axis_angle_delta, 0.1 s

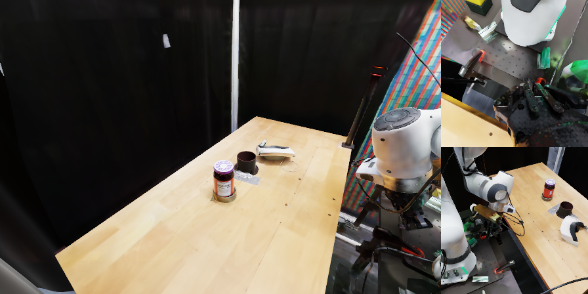R 158 87 43, -41 -24 -88, -49 87 -1, 11. Camera 351 655 486, 56 -65 -52, -77 -64 -1

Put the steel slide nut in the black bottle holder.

position: 4.6 0.0 4.6; rotation: 0.43 -0.85 0.29 2.0; gripper: 0.0
